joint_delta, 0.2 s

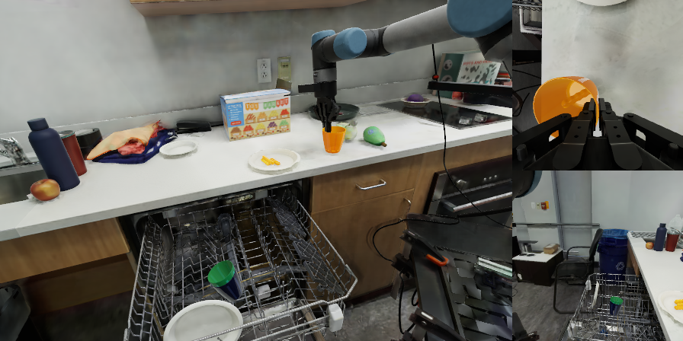R joints -226 -52 62 -91 -91 -94, 583 -424 83, -12 11 -99, 73 -66 -16, 4. Camera 444 457 366, 39 -80 -45, -91 -41 -7

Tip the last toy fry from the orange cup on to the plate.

R503493473529501502496
